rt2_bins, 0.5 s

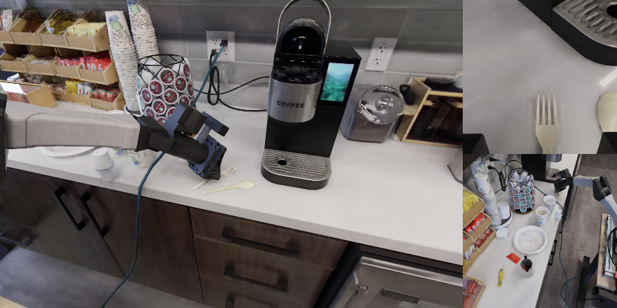R 531 -380 15, 61 -42 -67, -58 -82 -1, 29. Camera 70 -580 453, 77 24 -59, 30 -95 0

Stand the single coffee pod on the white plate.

0 124 142 140 115 110 178 157
